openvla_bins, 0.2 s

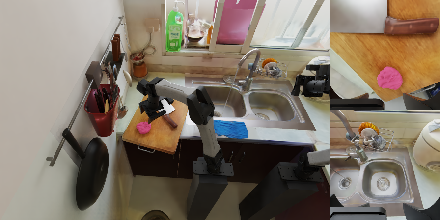R 704 -81 1023, 8 -15 99, 100 6 -8, 73. L -108 41 1079, -10 55 83, 55 73 -41, 74. Camera 963, 0 -66 -75

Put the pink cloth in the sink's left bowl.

128 128 128 128 128 128 252 127 127 128 128 127 129 255
